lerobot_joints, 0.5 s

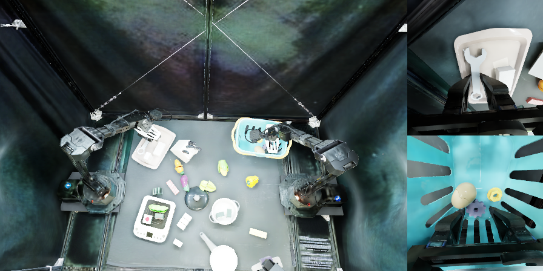R joints -63 2 43 5 44 -62, 245 -331 21, -1 6 -100, 100 -5 -1, 60. L joints 55 11 31 0 47 -7, 275 282 21, 1 -1 -100, -47 -88 1, 19. Camera -242 4 1248, 41 0 -91, 1 -100 1
{"right_j1.pos": -62.6, "right_j2.pos": 1.9, "right_j3.pos": 42.6, "right_j4.pos": 4.6, "right_j5.pos": 44.1, "right_j6.pos": -62.3, "right_grip.pos": 99, "left_j1.pos": 55.1, "left_j2.pos": 10.8, "left_j3.pos": 30.7, "left_j4.pos": 0.5, "left_j5.pos": 47.1, "left_j6.pos": -7.2, "left_grip.pos": 31}

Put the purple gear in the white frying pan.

{"right_j1.pos": -62.6, "right_j2.pos": 2.5, "right_j3.pos": 42.9, "right_j4.pos": 4.7, "right_j5.pos": 43.1, "right_j6.pos": -62.4, "right_grip.pos": 99, "left_j1.pos": 54.5, "left_j2.pos": 11.2, "left_j3.pos": 30.8, "left_j4.pos": 0.8, "left_j5.pos": 47.3, "left_j6.pos": -7.4, "left_grip.pos": 52}
